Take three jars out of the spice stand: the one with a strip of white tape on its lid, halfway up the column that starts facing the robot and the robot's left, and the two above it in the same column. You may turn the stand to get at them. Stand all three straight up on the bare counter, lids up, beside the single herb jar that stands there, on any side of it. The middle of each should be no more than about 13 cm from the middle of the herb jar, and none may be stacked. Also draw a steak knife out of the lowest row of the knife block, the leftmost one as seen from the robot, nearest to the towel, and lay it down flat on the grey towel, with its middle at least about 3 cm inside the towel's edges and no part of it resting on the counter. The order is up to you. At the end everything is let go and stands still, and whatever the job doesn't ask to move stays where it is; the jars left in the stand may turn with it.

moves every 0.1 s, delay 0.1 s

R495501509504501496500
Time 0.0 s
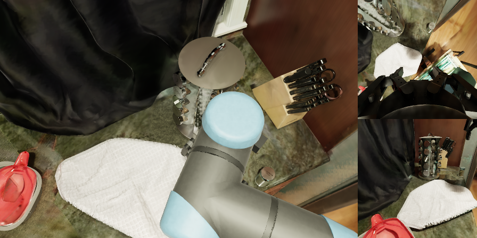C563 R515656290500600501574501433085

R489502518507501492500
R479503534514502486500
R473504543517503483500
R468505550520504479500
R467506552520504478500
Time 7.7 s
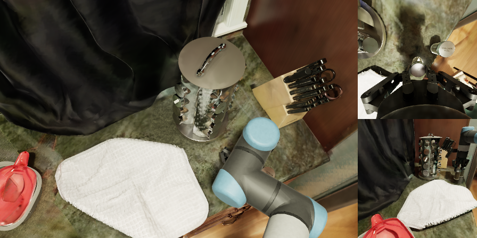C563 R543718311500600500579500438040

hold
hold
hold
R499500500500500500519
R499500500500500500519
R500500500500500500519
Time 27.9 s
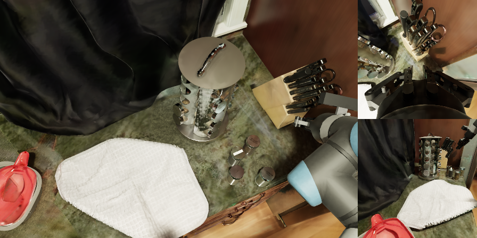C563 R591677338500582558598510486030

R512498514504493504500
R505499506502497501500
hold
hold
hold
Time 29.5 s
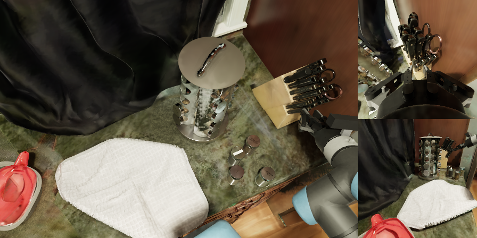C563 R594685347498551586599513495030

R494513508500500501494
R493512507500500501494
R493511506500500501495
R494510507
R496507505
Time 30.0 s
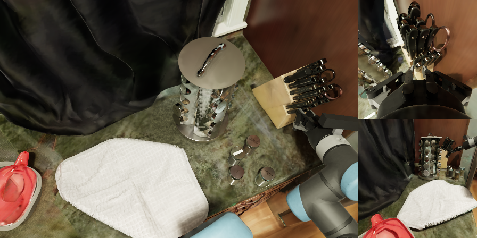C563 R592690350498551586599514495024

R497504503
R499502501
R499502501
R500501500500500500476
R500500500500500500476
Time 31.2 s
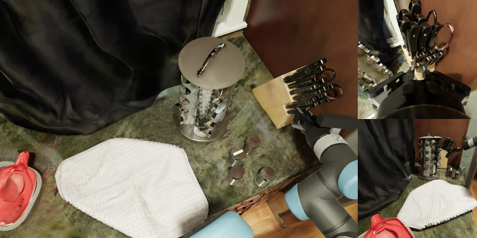C563 R592688349497551586599514495020

R507457484
R507453482
R508453482
R506454475498496497490
R505455468495491495490
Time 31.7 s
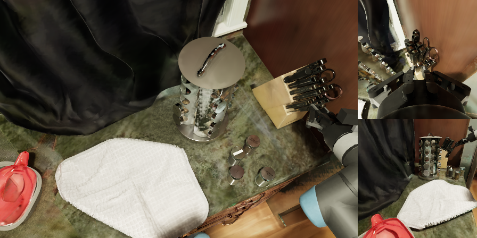C563 R594669341496552585599515496020

R500466456490483491490
R497477450487477488490
R484487450484474486490
R474490455483474485490
R454497465482477485490
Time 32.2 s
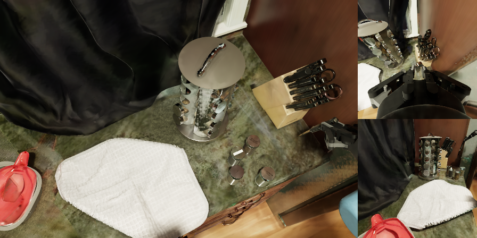C563 R589660321479572567596501528020

R442502472482478485490
R430506481482480485490
R428508484482481485490
R427509487483482485490
R427509487483483486490
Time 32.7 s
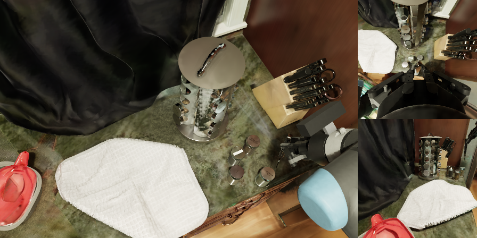C563 R559664312482592535581494558020

R427511488484483485490
R427513488484483485490
R428517490485483484490
R429519492485484483490
R430524495487485482490
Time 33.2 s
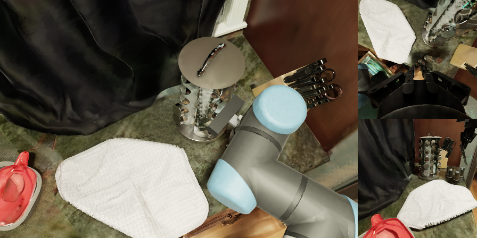C563 R525671308500600506561495579020

R432526497488485481490
R433530499490486480490
R435532501491486480490
R436535503492486480490
R437536505493486479490
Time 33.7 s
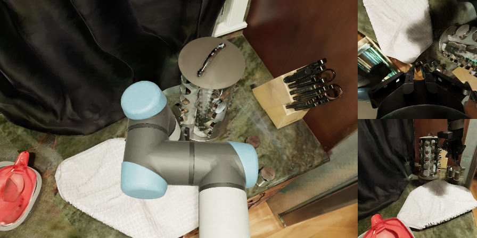C563 R495685308531595492539495592020

R437536505493487479490
R437536506494487479490
R437536506493487479490
R437536506493486479490
R444539505494489481490
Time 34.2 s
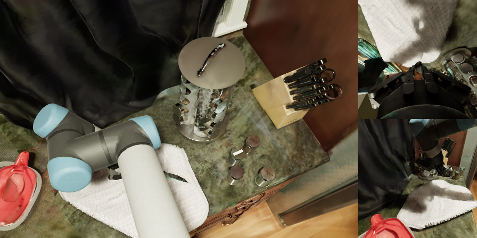C563 R466702311562578492517497599020

R451543504495490484490
R465548503497494488490
R475549503498496491490
R488544502500499495490
R493537501
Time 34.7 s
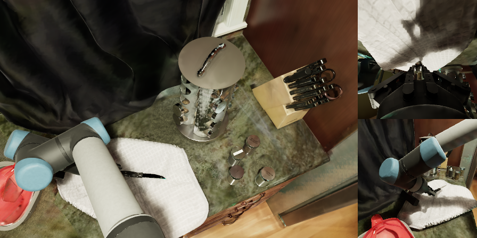C563 R450723313577564495507500600020

R498525501
R499518500
R500509500
R500505500
hold
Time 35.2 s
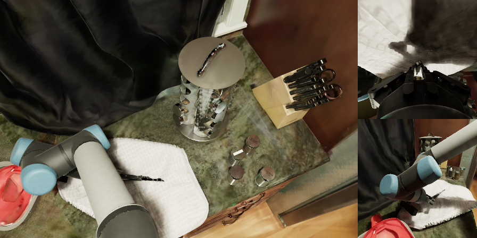C563 R450731313577564495507500600020

hold
hold
hold
R500500500500500499516
R500500500500500499516
R500500500500500500516
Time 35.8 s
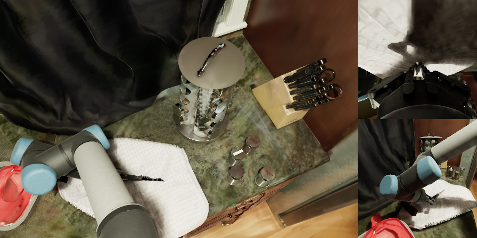C563 R450731313577563495507500600028

R500500500500500500508
hold
hold
R497490500500500500540
R494481501500500500540
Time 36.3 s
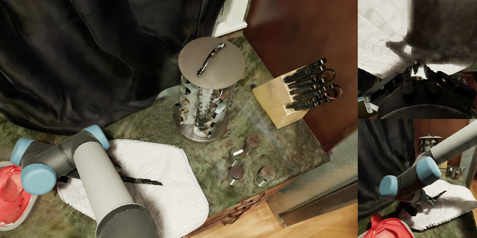C563 R450731313577563495507500600038

R491466501500500506540
R491456501501500512536
R491445500501500519524
R491441501502500521513
R493450501501500519500
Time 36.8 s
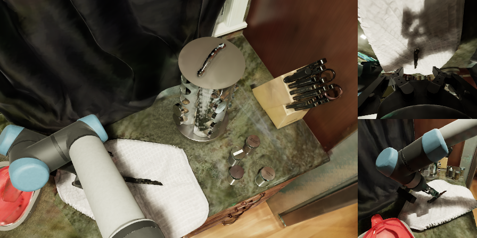C563 R445711313563577495506501600085

R495460501501500515500
R498479501501500508500
R499489501501500503500
R500497501
R501498501
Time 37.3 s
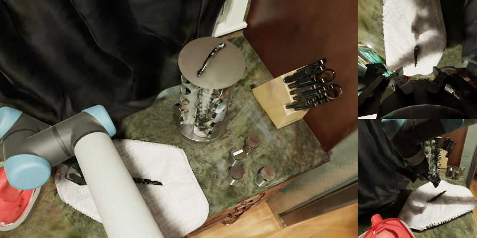C563 R444702313553585496506500600085

hold
hold
hold
hold
hold
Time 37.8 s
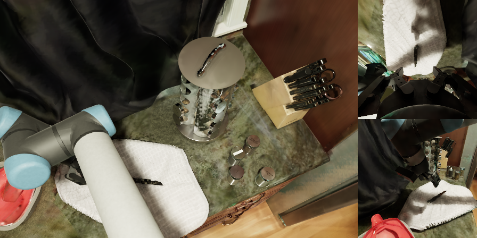C563 R444702313553585497506500600085

hold
hold
hold
hold
hold
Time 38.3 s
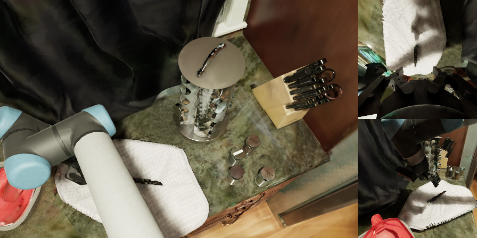C563 R444702313553585497506500600085

hold
hold
hold
hold
hold
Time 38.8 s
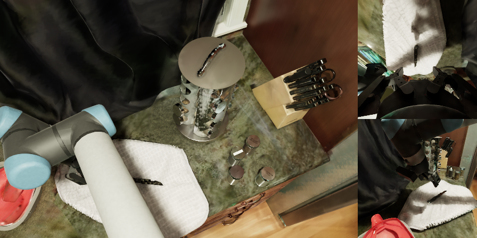C563 R444701313553585497506500600085

done
